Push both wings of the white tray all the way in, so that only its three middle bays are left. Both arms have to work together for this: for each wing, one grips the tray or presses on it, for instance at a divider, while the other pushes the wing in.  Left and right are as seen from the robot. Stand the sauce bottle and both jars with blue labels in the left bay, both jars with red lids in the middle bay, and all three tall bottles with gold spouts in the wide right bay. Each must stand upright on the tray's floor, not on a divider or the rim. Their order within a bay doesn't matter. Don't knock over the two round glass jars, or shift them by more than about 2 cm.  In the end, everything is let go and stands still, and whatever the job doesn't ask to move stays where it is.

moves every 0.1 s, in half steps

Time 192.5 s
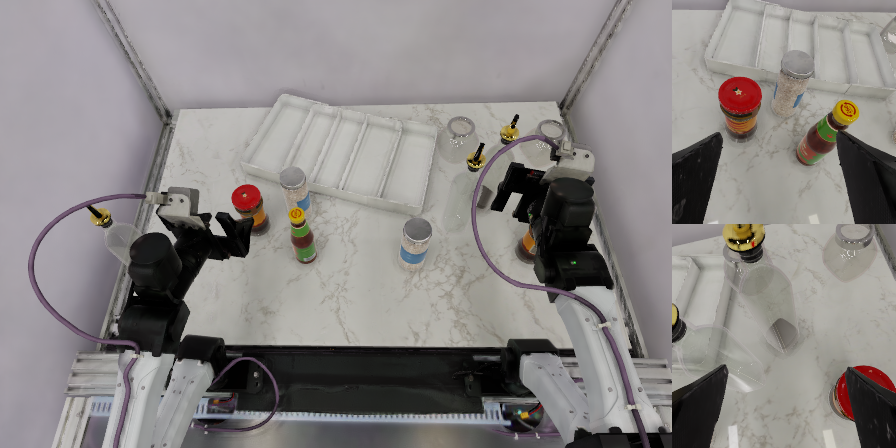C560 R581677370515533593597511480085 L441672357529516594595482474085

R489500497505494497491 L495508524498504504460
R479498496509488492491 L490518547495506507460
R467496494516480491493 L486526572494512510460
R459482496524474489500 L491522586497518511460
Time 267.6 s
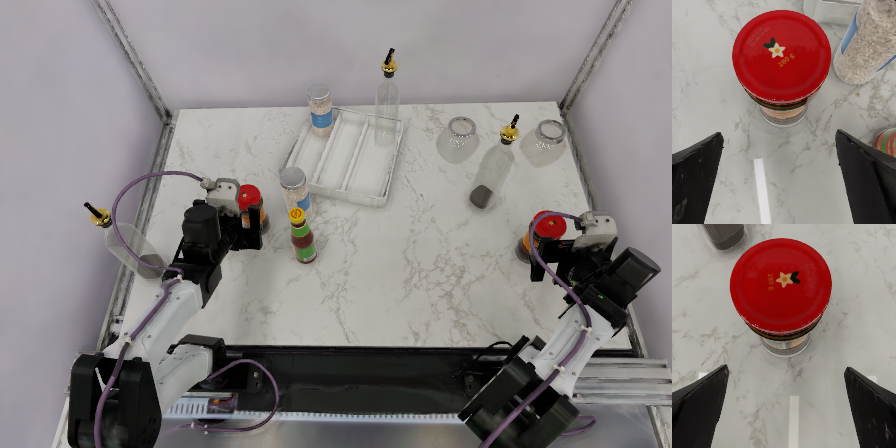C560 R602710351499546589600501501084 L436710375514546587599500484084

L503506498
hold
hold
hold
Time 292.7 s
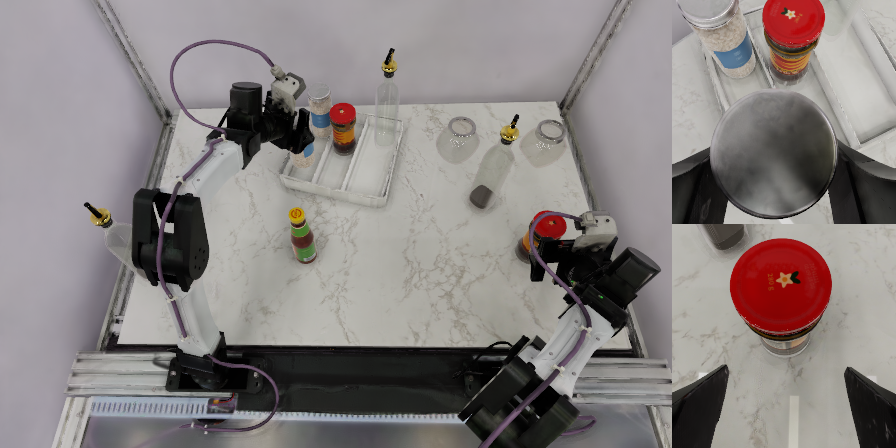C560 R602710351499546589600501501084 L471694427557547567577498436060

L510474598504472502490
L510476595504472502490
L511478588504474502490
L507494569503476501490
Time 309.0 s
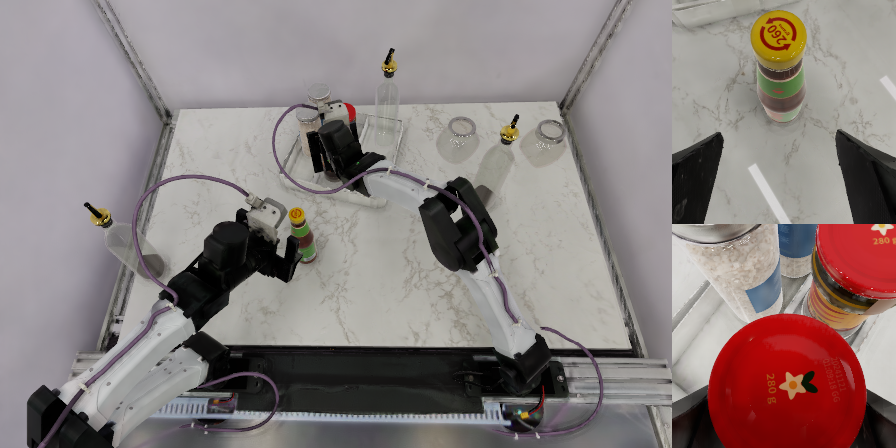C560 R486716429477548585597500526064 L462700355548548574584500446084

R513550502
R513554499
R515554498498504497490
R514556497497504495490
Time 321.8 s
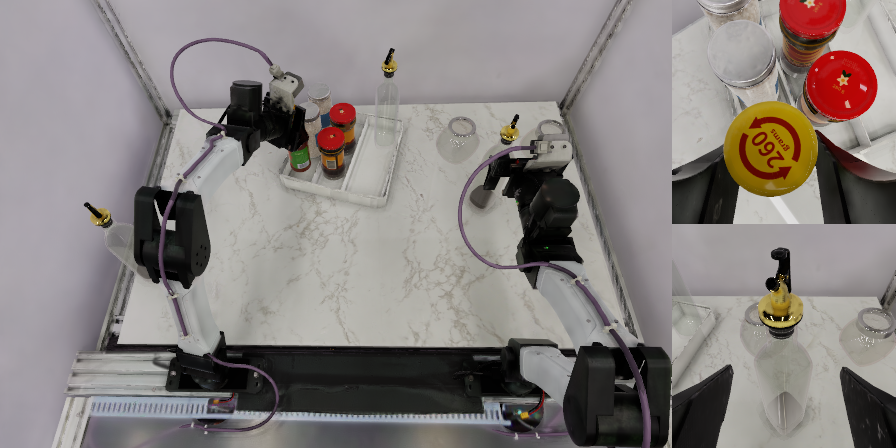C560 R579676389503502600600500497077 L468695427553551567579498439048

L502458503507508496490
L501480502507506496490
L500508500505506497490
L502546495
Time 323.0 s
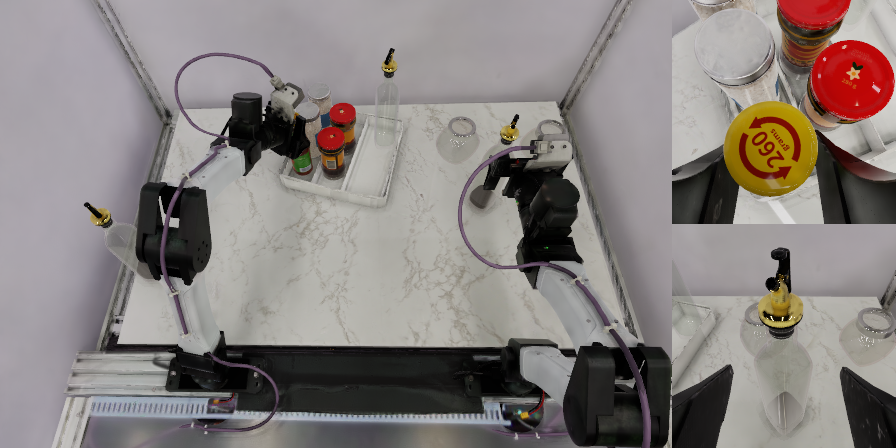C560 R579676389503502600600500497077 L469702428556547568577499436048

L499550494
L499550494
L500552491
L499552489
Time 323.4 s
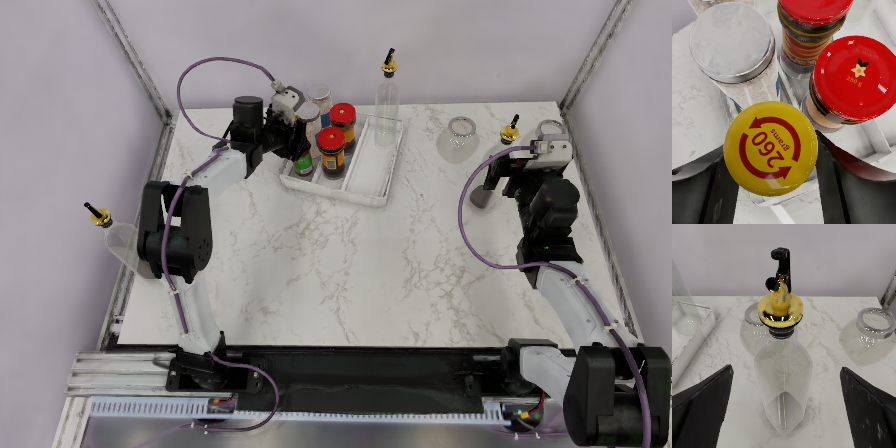C560 R579676389503502600600500497077 L469705428557546568577500436048

L499546489
L499540489
L499536489
L499534489
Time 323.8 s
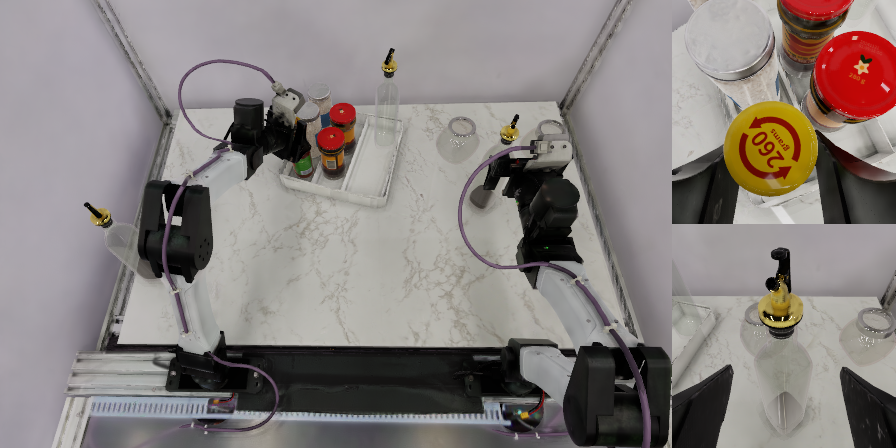C560 R579676389503502600600500497077 L469706428557546568577500436048

L499536489
L499534489494500501490
L499524494
L499520494
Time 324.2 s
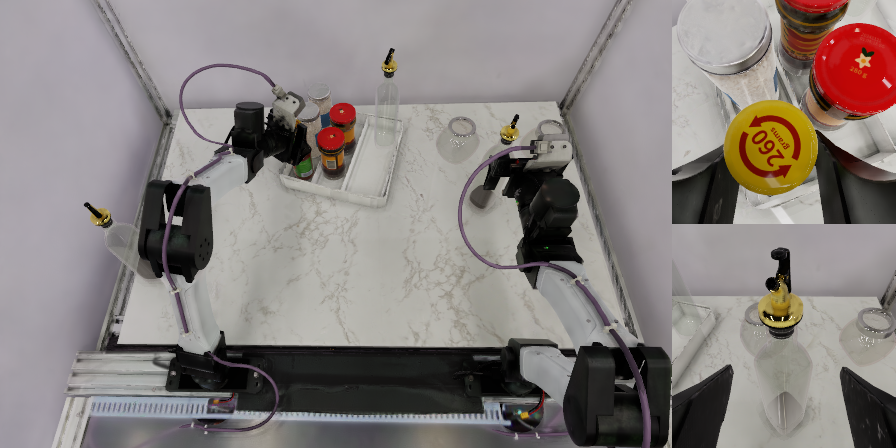C560 R579676389503502600600500497077 L469708428557546568577500436048

L498520492494498501490
L498520492494498501490
L496520493494498501490
L498520492492498502490
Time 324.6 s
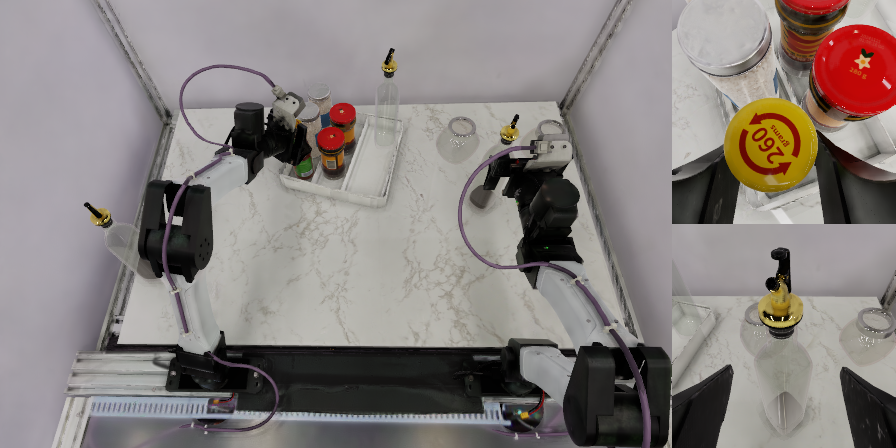C560 R579676389503502600600500497077 L469708428557545569577500436048

L498520492492498502490
L496520493492498502490
L496518493492498502490
L496518493492498502490
L496518493492498502490
L496518493492498502490
L496518493493498504490
L496518493493498504490
L496518493493498504490
L498516492492498502490
L498516492492500502490
L498516492494500501490
L498516492494500501490
R497500520 L498498492494500501518
R494502538 L498478492494500501518
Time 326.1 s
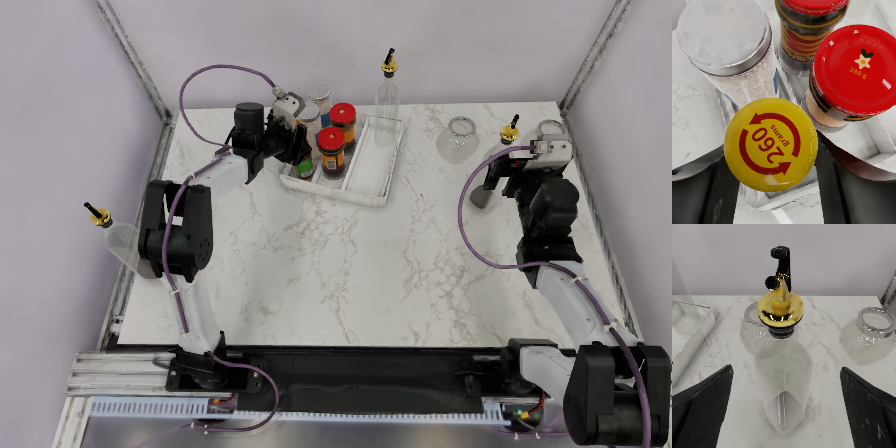C560 R579677390503503600600500497077 L468709427556547568577499436055

R495502556 L499478494494500501520
R495486565 L504458507506500499505
R498466561511500499500 L501428513518502495500
R499458556515500498500 L494412510524502493500
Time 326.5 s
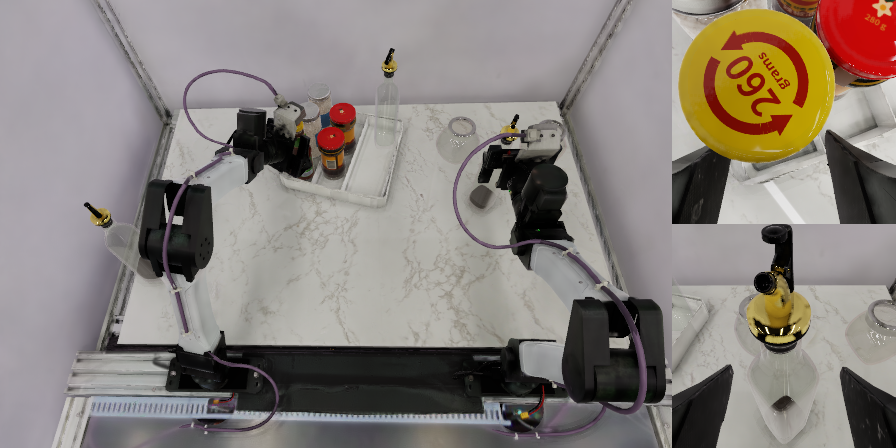C560 R579683398503508600600500497077 L467715422553558562578495438067

R498458538515500498500 L486396499526504492500
R497462523513500499500 L476382490527504491500
R497464511511500499500 L471362485530504492500
R496464509511500499500 L475348484532506491500
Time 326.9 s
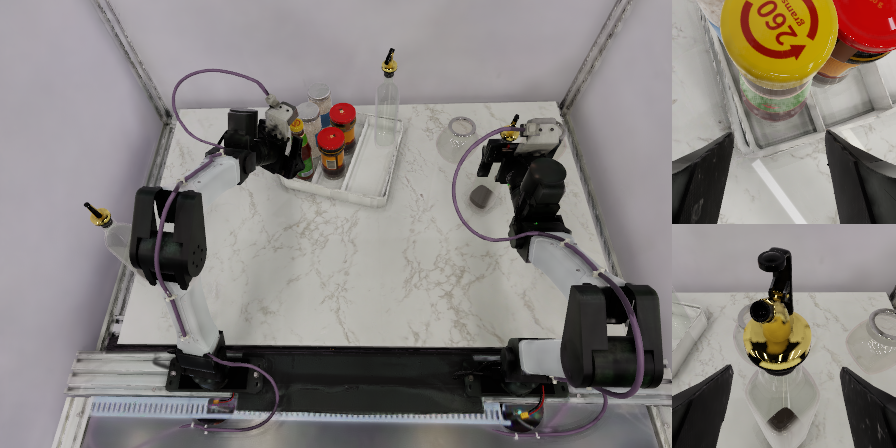C560 R579682400503507600600500497077 L462710419552558563580494440067

R496464509511498499500 L481344483531508489500
R496464509511498499500 L485346478527510491500
R498468508509498500500 L479352471527506491508
R498480504506498499500 L472350467529502490508
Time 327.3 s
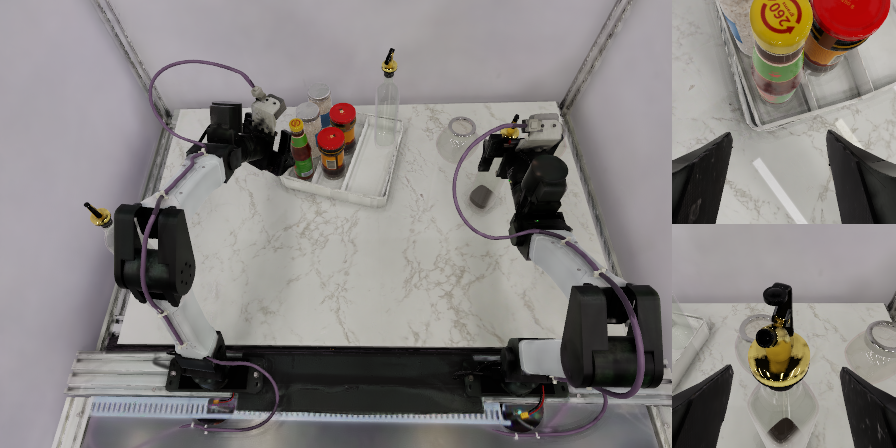C560 R579678402503503600600500497077 L457699413551558564580494440072

R498494501 L478358478531502489506
L471376468533494488500
R497504499 L463404454533488488500
R497504499 L451420443533482488500
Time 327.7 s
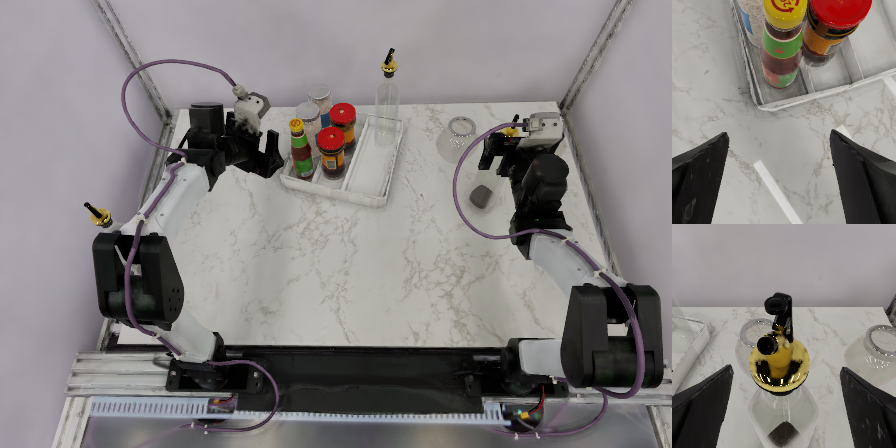C560 R579677402503502600600500497077 L451692405549556567583495444075

R497504499 L443414447539474487500
R497504499 L439402461546470488500
R497504499 L442404466547470489500
R499504498 L440408467548468491500
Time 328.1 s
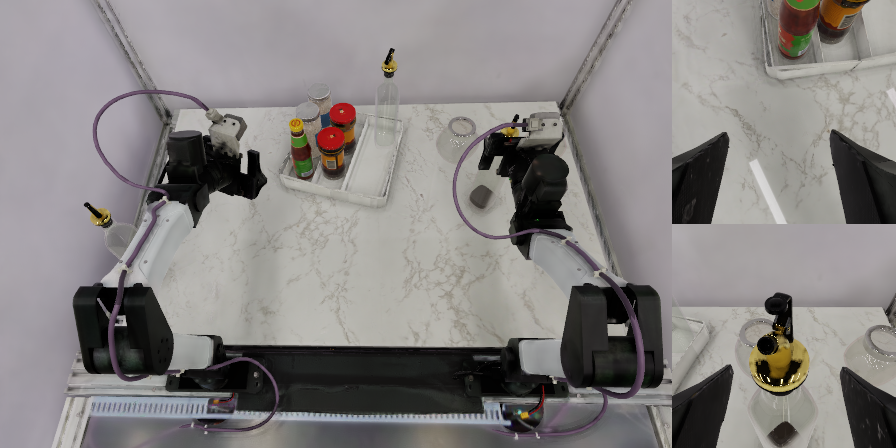C560 R579677402503502600600500497077 L442690393539551576590495457075

R499504498 L439412466548468491500
R499504498 L438414464546468492500
R499504498 L435414463547468494500
R499504498 L434414461545468495500
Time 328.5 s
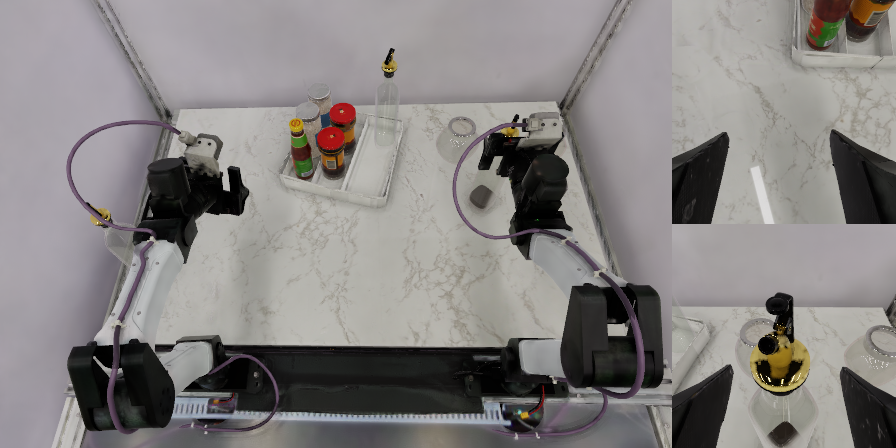C560 R579677402503502600600500497077 L432688383526544586596497473075

L436420460546468497500
R499504498 L437424458545468498500
R500504500 L437428453543470499500
L438430455541470500500
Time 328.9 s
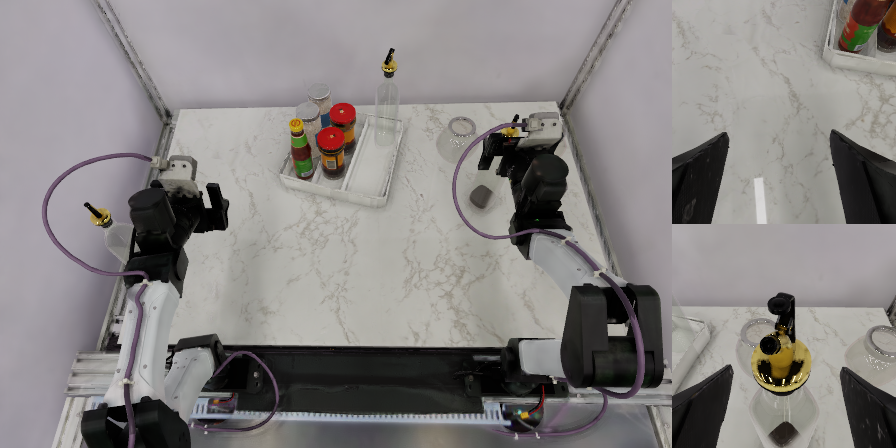C560 R579677402503502600600500497077 L422686374510535593599499490075

L436434451539470501500
L438444448536470503500
L440450447534472504500
L439450445532472505500
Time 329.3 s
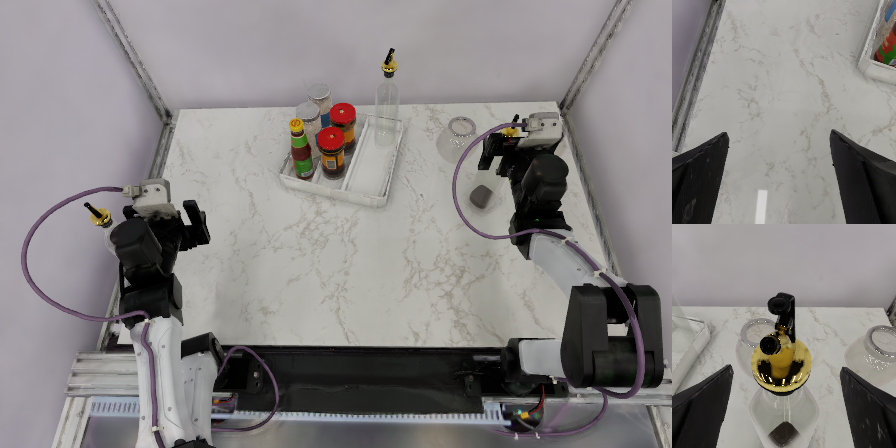C560 R579677402503502600600500497077 L411683364492526596600500508075

L439450445533474506500
L445452448532478507500
L450454448532480507500
L455452450531484510500
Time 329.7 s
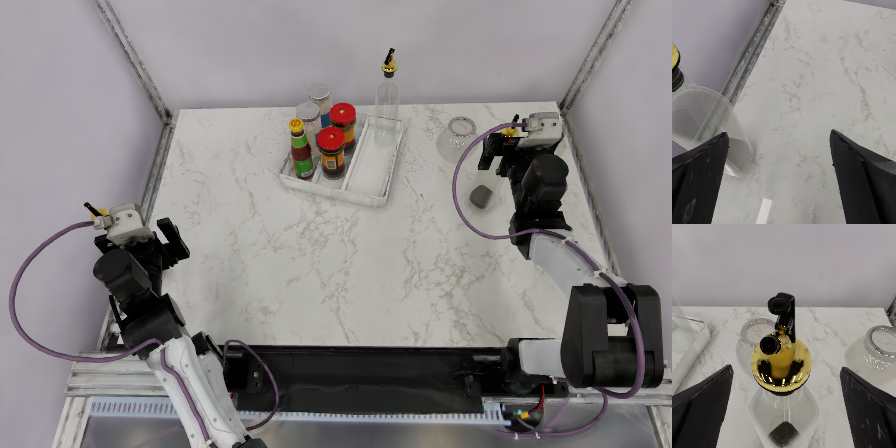C560 R579677402503502600600500497077 L399682354472519594596499529075

L458448450530486513500
L462450462529490515500
L475450475526498517500
L484450488525504520500
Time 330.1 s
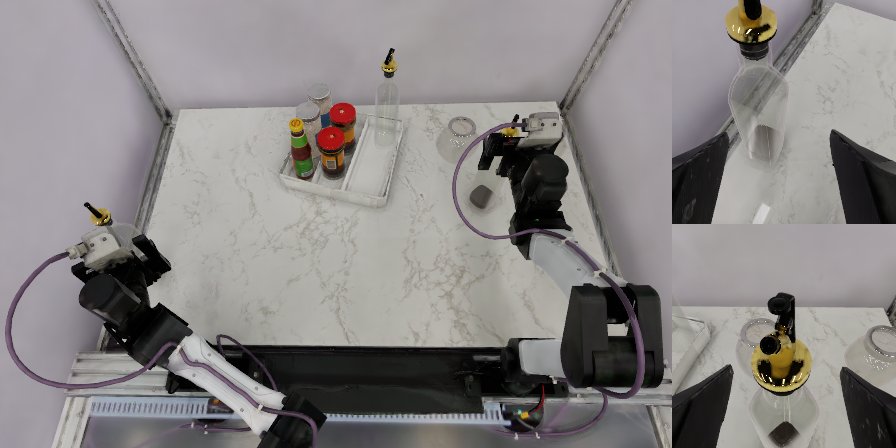C560 R579677402503502600600500497077 L389683346457515589590494544075

L488442495524506526500
L490436499523506528500
L498436504520508528500
L499438510519508529500
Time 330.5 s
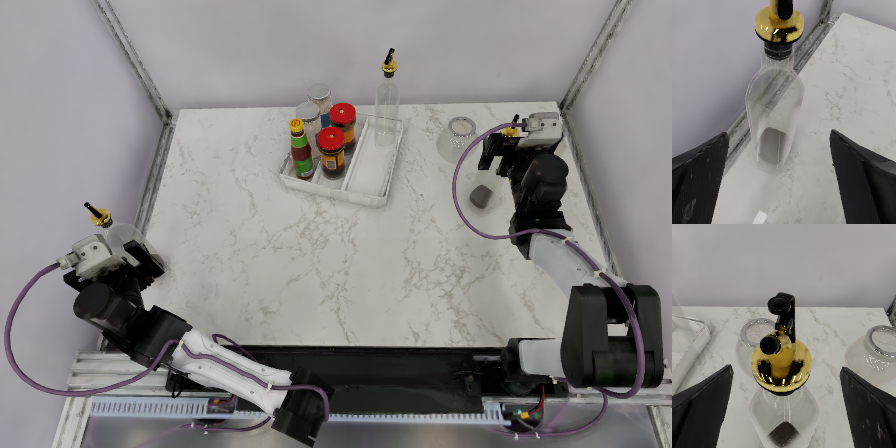C560 R579677402503502600600500497077 L386683344455511588588493546075

L497442515516508528500
L493446516515506526500
L487448517515504526500
L485450518515502526500
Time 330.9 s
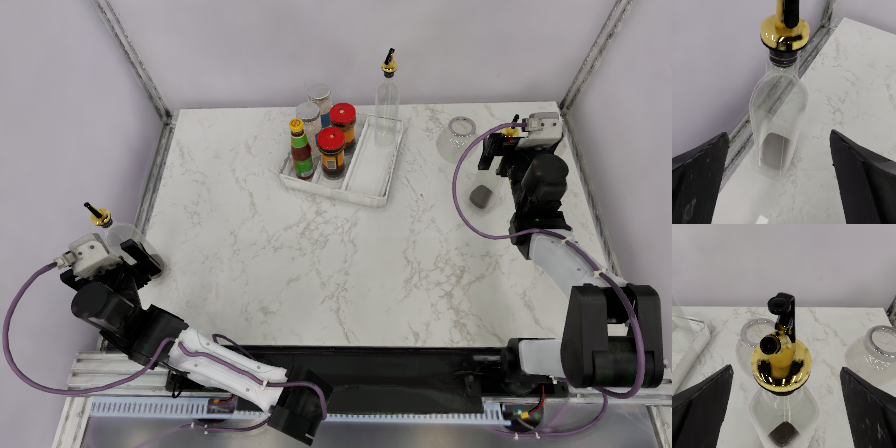C560 R579677402503502600600500497077 L385683345454510588588493546075

L488448516515502526500
L493444511515502526500
L497440506515502526500
L499442507515504526500
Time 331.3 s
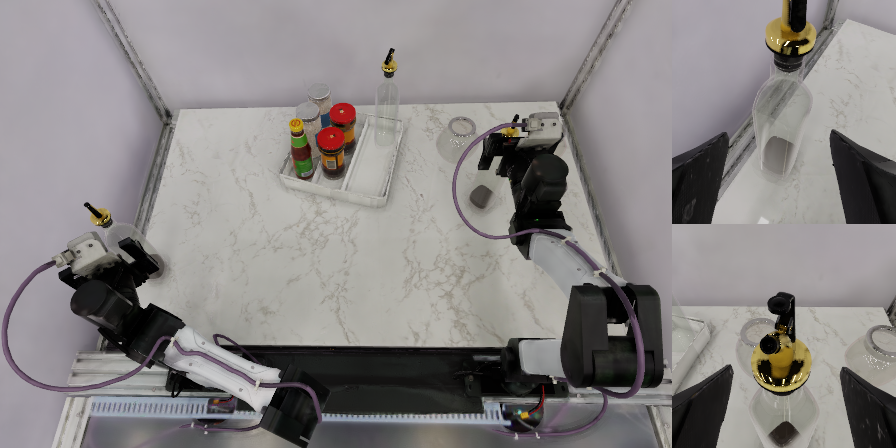C560 R579677402503502600600500497077 L383683346454510588588493547075

L501444506514504524500
L501444506514504524500
L503448505513504523500
L503454505512504521500
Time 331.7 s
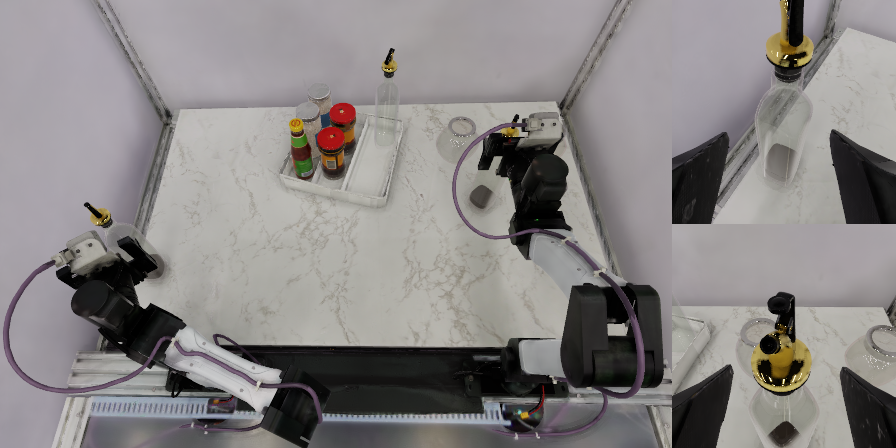C560 R579677402503502600600500497077 L383680346453505588588496547075

L503464505509504516500
L503476505506504510500
L502488503503502505500
L502496503
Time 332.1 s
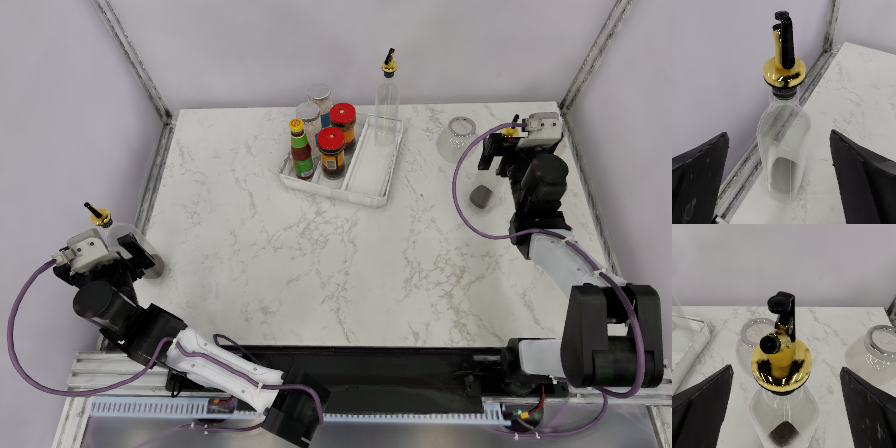C560 R579677402503502600600500497077 L383676346455499589589500545075

L501500502
hold
L498504497
L498504497
L498504497
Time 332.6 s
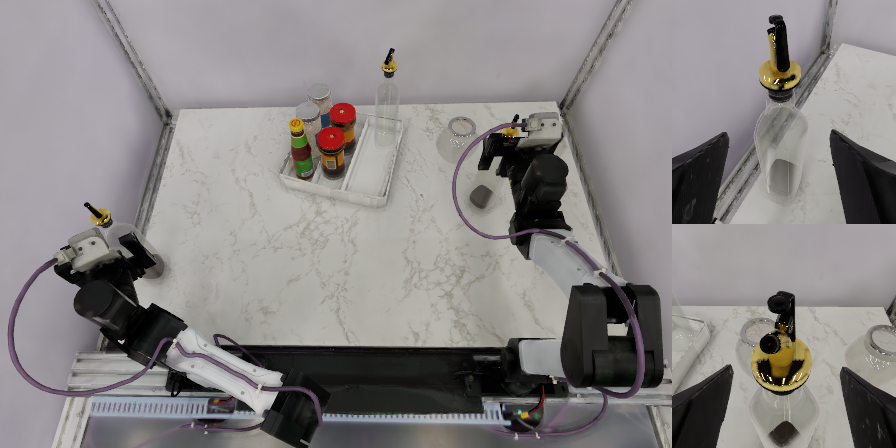C560 R579677402503502600600500497077 L384675347455499590590500545075

L496504498
L496504498
L496506498
L499506498
L500504500
hold
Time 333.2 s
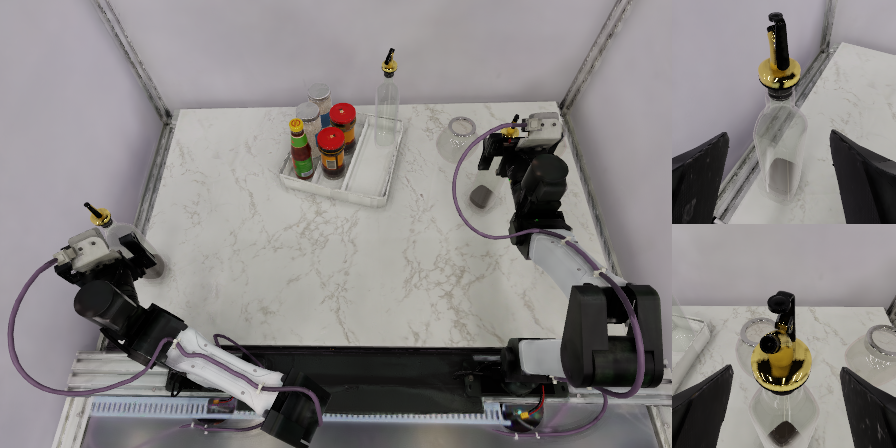C560 R579677402503502600600500497077 L384676347455499590590500545075

hold
hold
hold
hold
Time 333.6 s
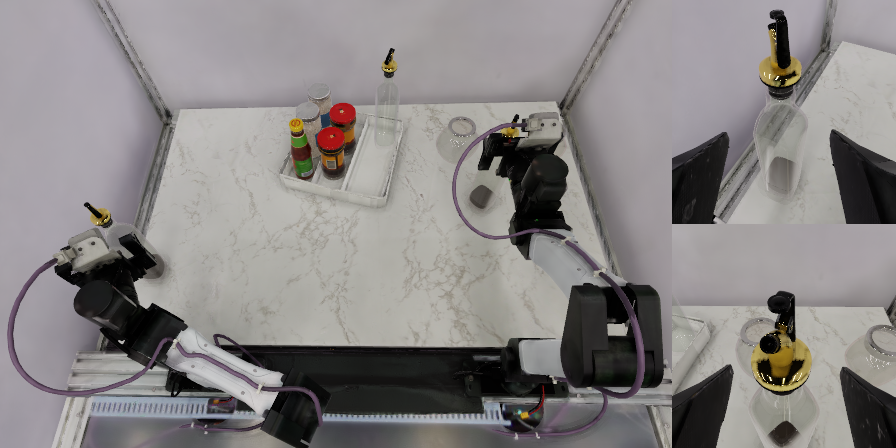C560 R579677402503502600600500497077 L384676347455500589589500545075

R500500500500500500460
R500500500500500500460
R500500500500500500460
R502500499500500500461
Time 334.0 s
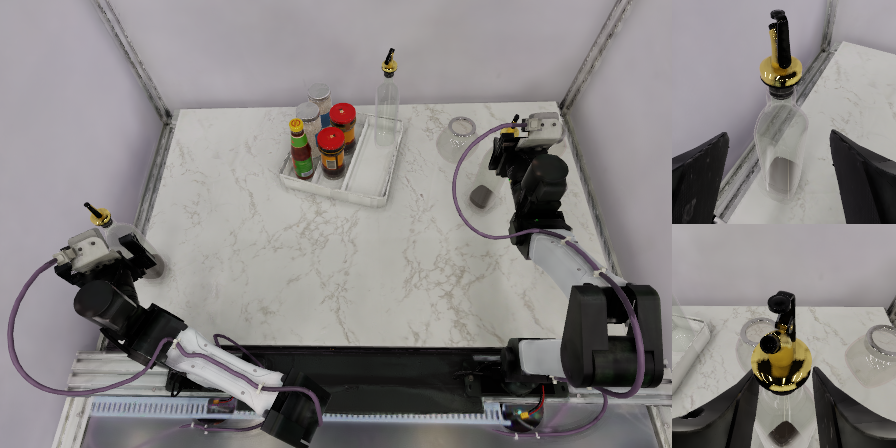C560 R579677402503502600600500497032 L384676347455500589589500545075

R502500499500500500465
R502500499500502500473
R502500499500502500473
R502500499500502500472
R502488499
R502474499
R502452499
R502432499
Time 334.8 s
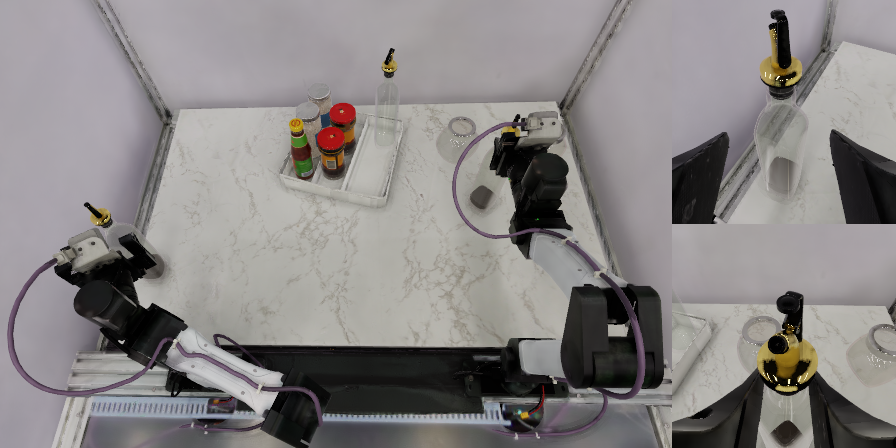C560 R579677402502504600600500498029 L384676347455500589589500545075

R502410499
R502388499507502501490
R503372501514502501490
R503358501521502500490
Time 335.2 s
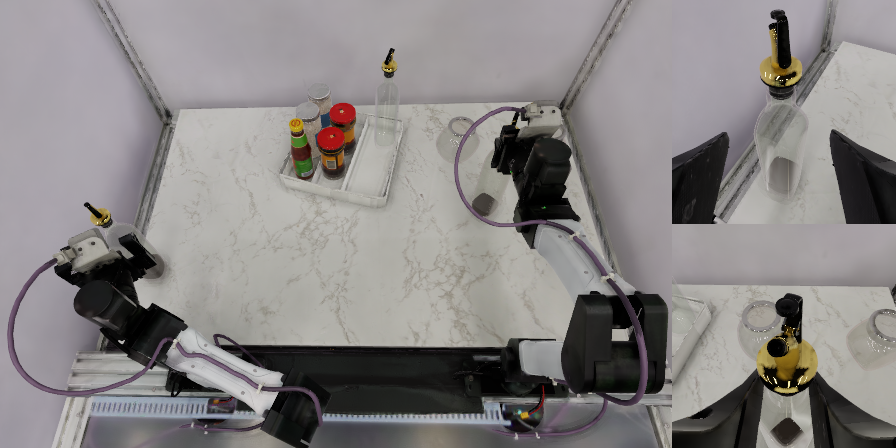C560 R578677401502517599600500498028 L384676347455500589589500545075

R503358501530502499490
R504358502535502501490
R504362502538502499490
R502362503541502500490
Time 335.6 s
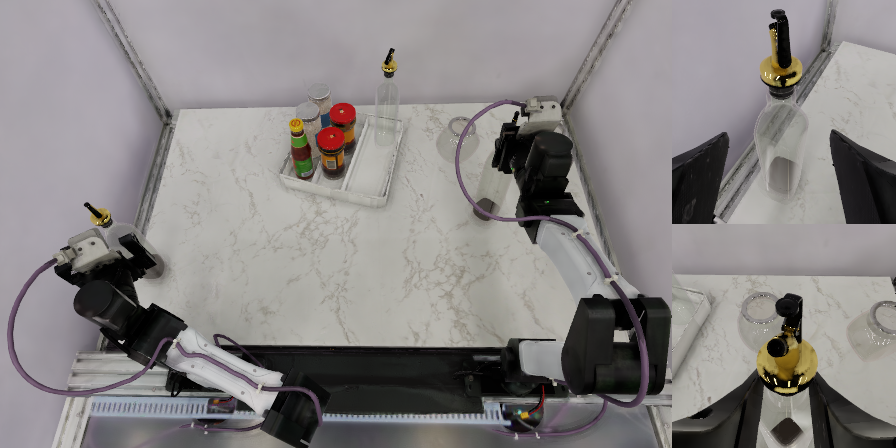C560 R578678401502521598600500498028 L384676347455500589589500545075

R503358505543502499490
R502356508544502500490
R502362508543502499490
R502384508537502500490
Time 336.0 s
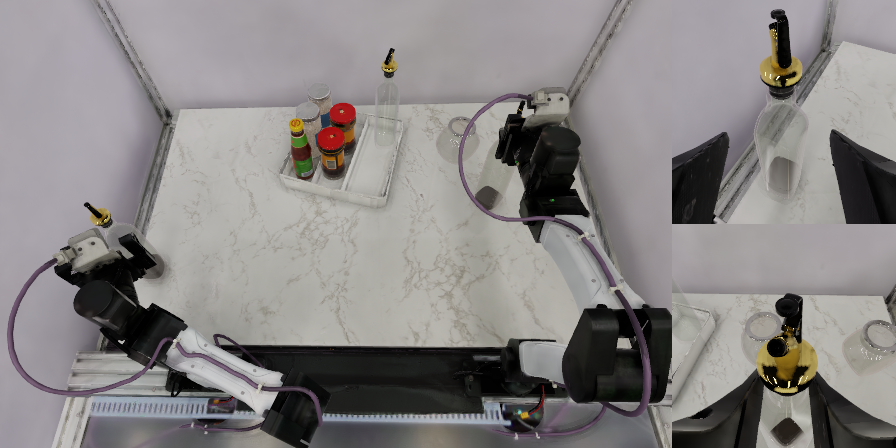C560 R579667401502512599600500498028 L384676347455500589589500545075

R502424508528502500490
R502464508516500500490
R502494508507500501490
R501504506
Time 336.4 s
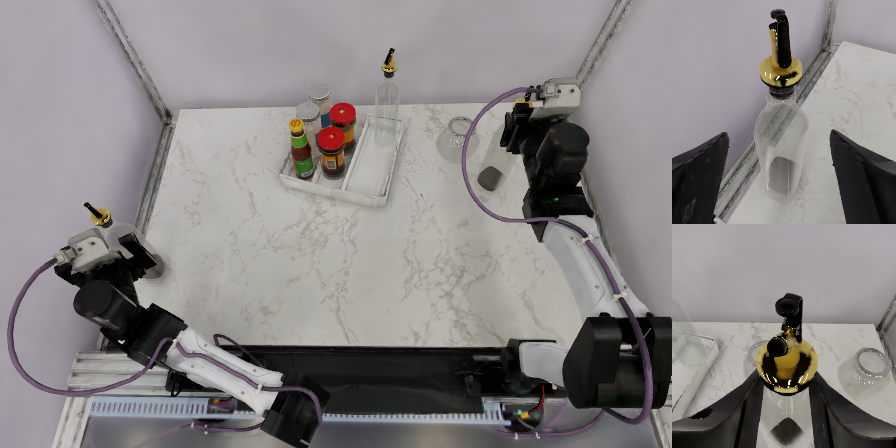C560 R579658401503502600600500497028 L384676347455500589589500545075

R498508505
R500512504
R500516504
R500520504
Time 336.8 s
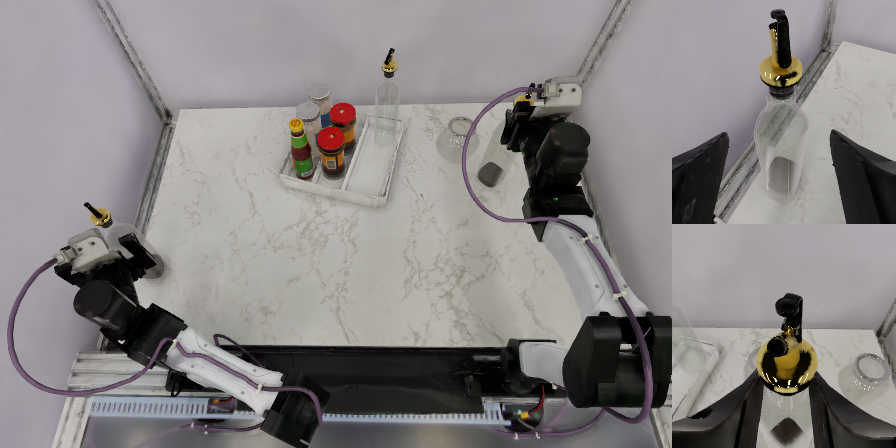C560 R579657402503500600600500497028 L384676347455500589589500545075

R499520503
R497516499
R499512498
R498510497
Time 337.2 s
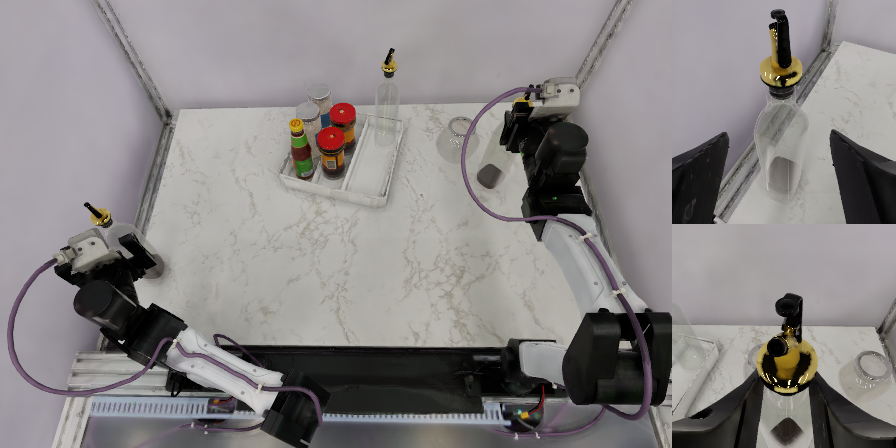C560 R579659402503502600600500497028 L384676347455500589589500545075

R501506497
R499504498
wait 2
R481498506
R462496515
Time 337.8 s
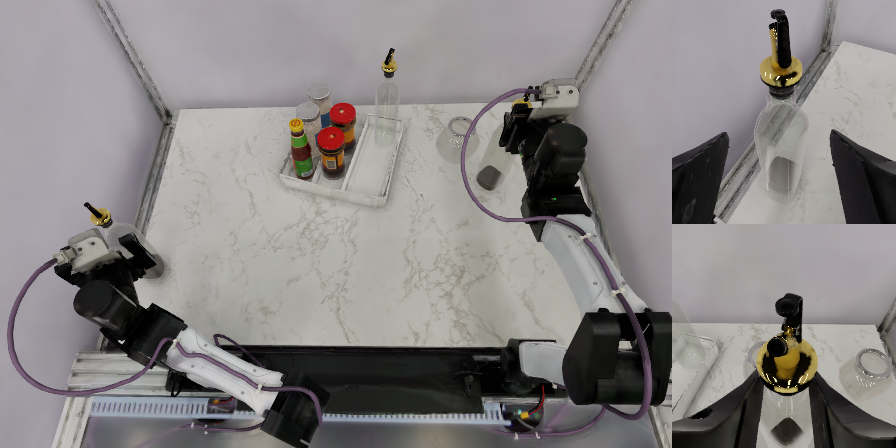C560 R578660402503502600600500497028 L384676347455500589589500545075

R437494527500498500490
R422488537500496500490
R430474539
R433454540507502501490
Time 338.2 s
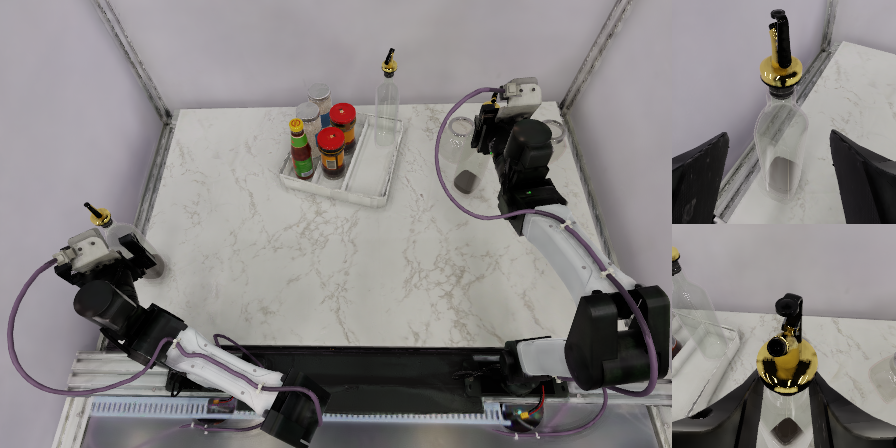C560 R565664406497507600600499503028 L384676347455500589589500545075

R435446539510506501490
R433450540510506501490
R429460540507504501490
R429466540507504501490
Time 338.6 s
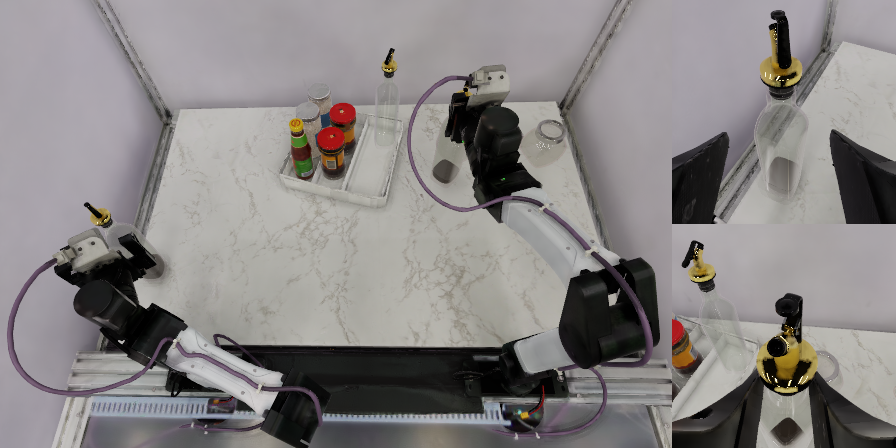C560 R552662412495506600600499505028 L384676347455500589589500545075

R429464540507504501490
R427458541508504502490
R427456541508504502490
R426456540508504502490
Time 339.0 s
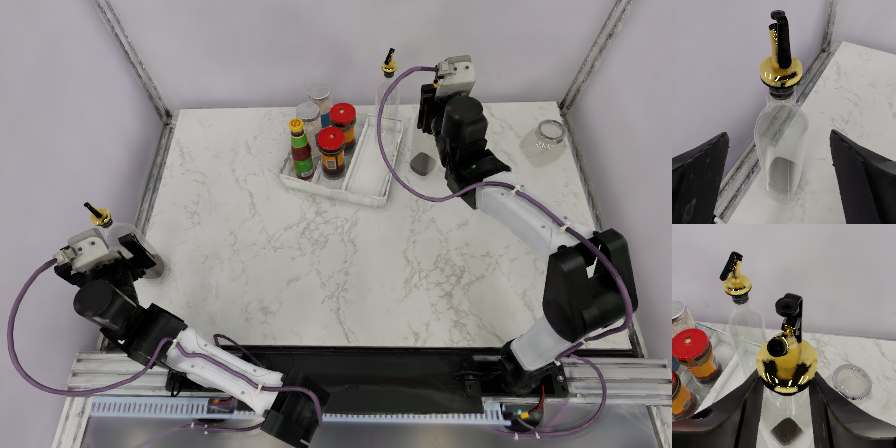C560 R539661418493506600600499507028 L384676347455500589589500545075

R427458541507504501490
R428462543505504502490
R429466545
R432472546502502499490
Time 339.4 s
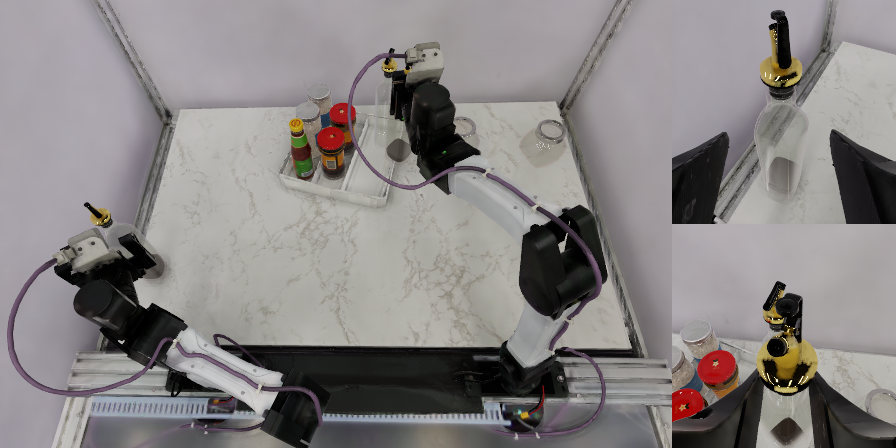C560 R526658425492502600600500508028 L384676347455500589589500545075

R432480546
R437486543
R448504534
R457518526495502496490
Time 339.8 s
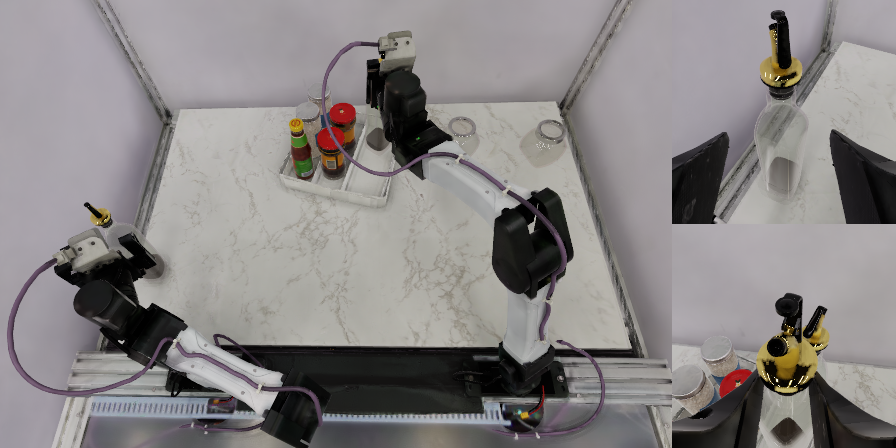C560 R515658432491501600600500509028 L384676347455500589589500545075

R478516515495502496490
R493502508
R501486502
R503472498
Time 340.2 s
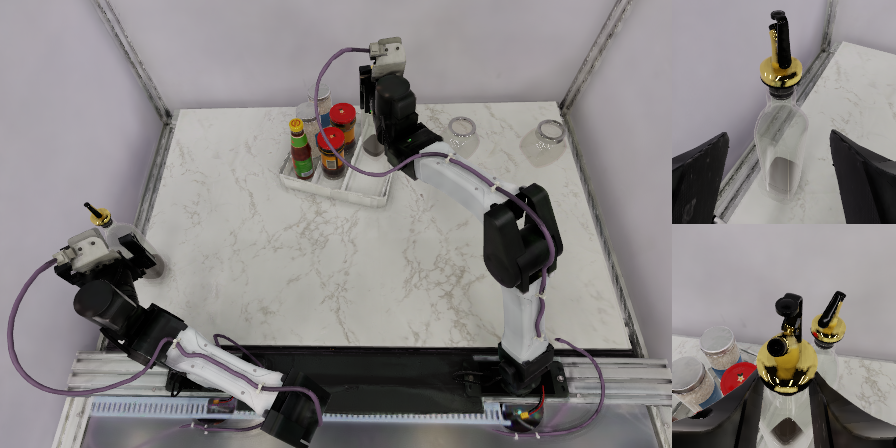C560 R513663434490504599600499510028 L384676347455500589589500545075

R503470498
R503472498
R502502496
R501536497
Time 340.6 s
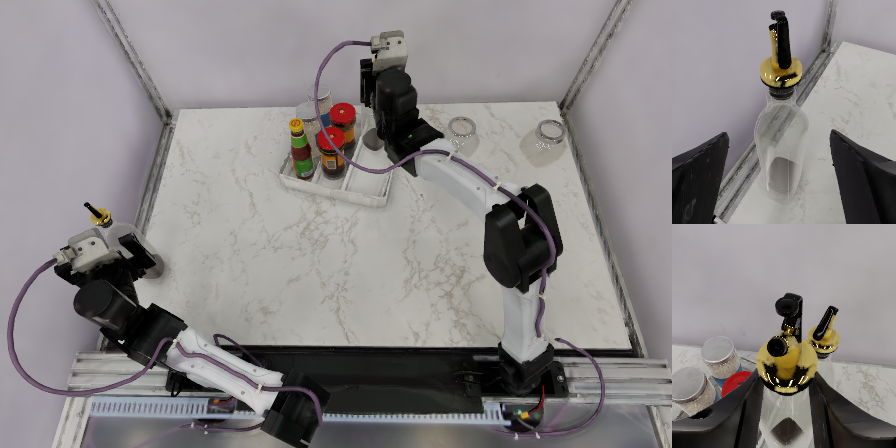C560 R513659434492502600600500508028 L384676347455500589589500545075

R500564496
R500582496
R498572497
R499562498
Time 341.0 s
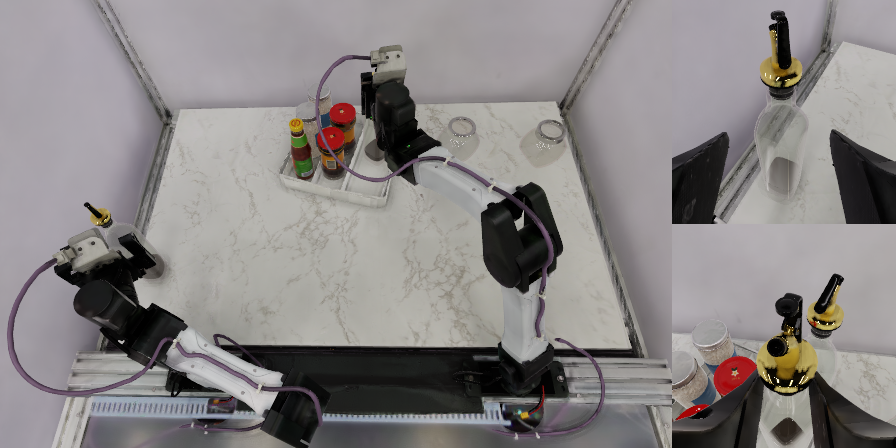C560 R514668434492505600600499508028 L384676347455500589589500545075

R496550500
R497550499
R497552499
R497554499
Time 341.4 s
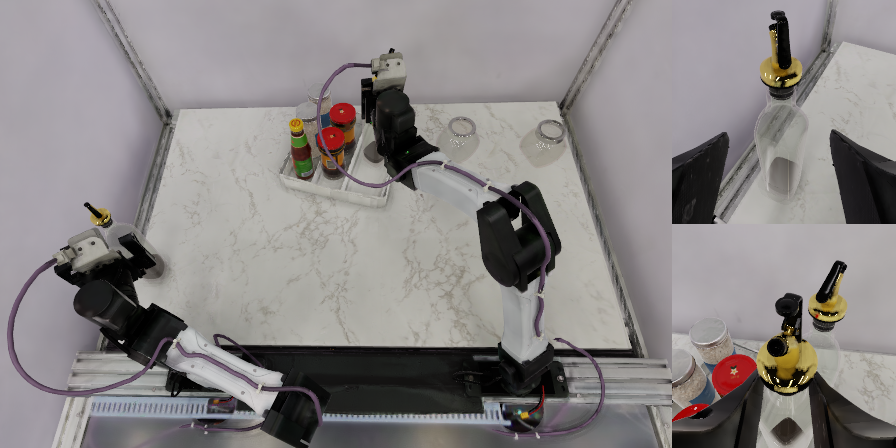C560 R514671434492503600600500508028 L384676347455500589589500545075

R497552499
R497550499
R496548498
R498550497
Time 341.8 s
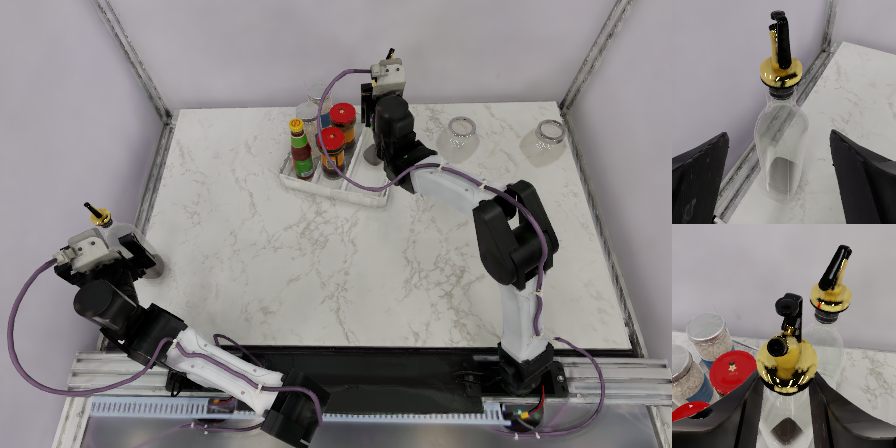C560 R513674434492503600600500508028 L384676347455500589589500545075

R498546497
R498542497
R498536497
R498532497
